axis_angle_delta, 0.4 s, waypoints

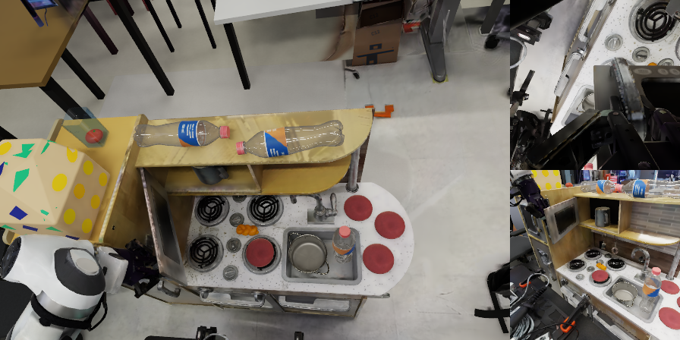R 470 210 348, 18 -32 -93, 88 47 1, 19. Camera 308 -202 1141, 47 22 -85, 11 -97 -19

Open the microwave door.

position: -0.4 1.7 0.4; rotation: 0.87 0.46 0.15 2.6; gripper: 5.4
